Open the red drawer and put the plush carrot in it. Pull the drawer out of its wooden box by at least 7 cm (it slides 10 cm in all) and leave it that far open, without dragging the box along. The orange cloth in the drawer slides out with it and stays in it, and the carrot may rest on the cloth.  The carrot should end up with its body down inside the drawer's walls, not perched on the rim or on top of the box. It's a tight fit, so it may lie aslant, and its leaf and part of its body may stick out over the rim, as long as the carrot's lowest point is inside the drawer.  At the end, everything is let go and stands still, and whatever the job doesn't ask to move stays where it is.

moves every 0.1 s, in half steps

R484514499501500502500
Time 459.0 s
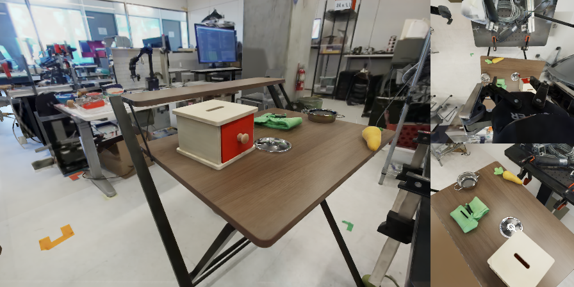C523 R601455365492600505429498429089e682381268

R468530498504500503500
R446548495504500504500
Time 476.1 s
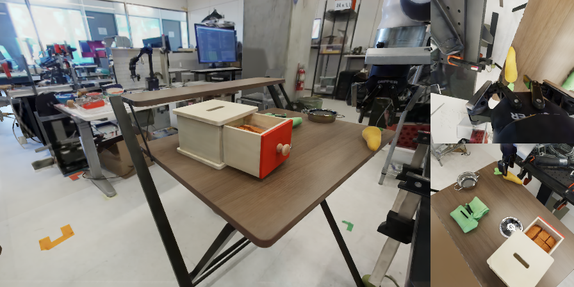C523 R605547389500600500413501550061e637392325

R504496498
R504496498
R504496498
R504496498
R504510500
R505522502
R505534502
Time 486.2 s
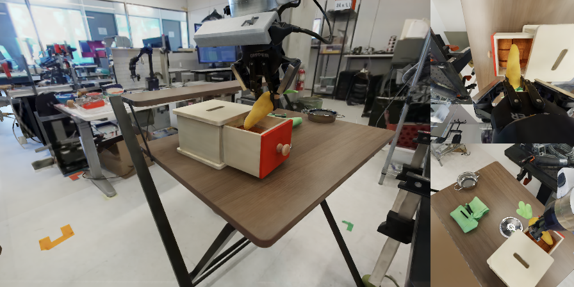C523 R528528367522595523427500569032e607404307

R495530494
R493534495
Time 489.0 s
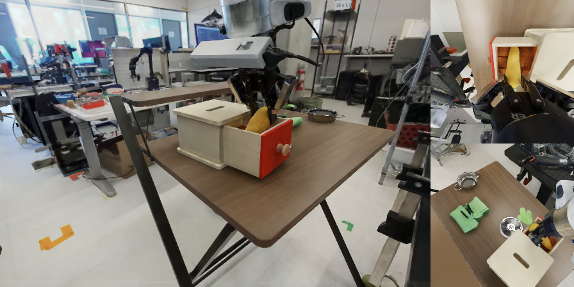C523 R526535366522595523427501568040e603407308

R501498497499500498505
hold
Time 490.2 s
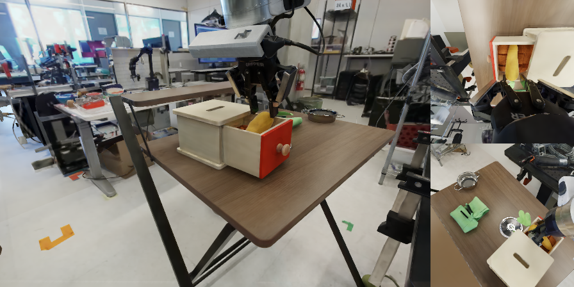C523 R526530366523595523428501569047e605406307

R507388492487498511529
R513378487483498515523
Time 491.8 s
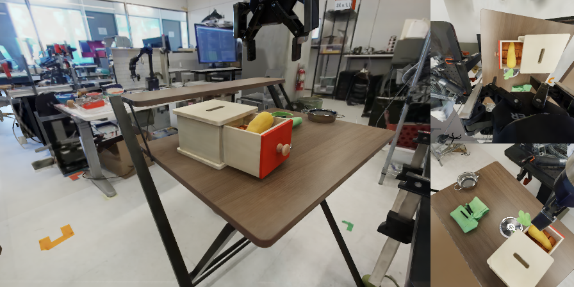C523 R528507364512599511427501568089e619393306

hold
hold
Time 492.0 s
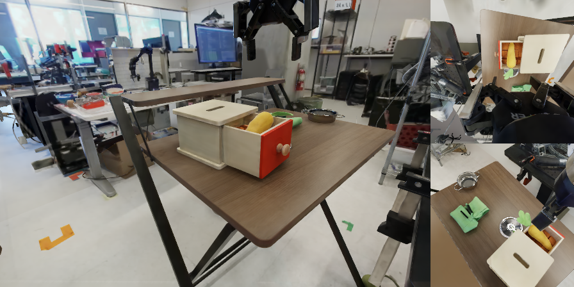C523 R528507364512599511427501568089e619393306

hold
hold
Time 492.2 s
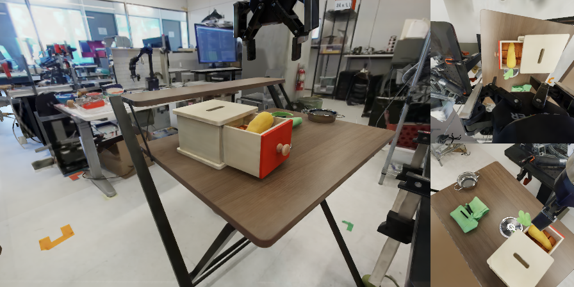C523 R528507364512599511427501568089e619393306

hold
hold
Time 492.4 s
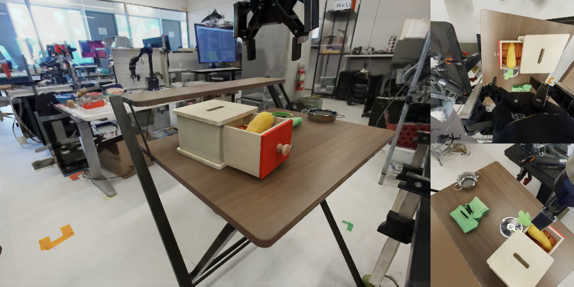C523 R528507364512599511427501568089e619393306

hold
hold
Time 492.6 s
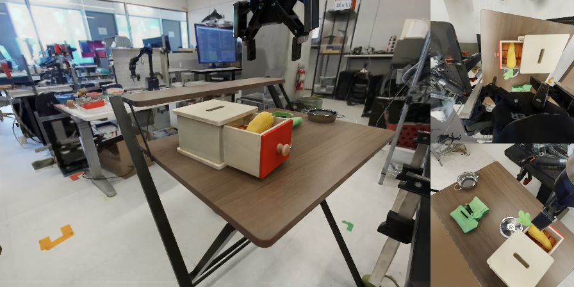C523 R528507364512599511427501568089e619393306

hold
hold
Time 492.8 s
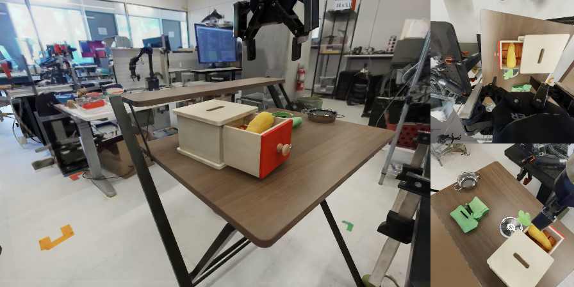C523 R528507364512599511427501568089e619393306

hold
hold
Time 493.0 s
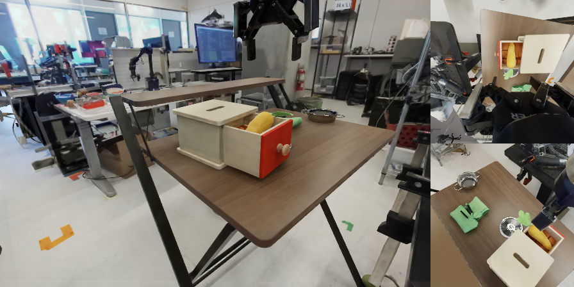C523 R528507364512599511427501568089e619393306

done
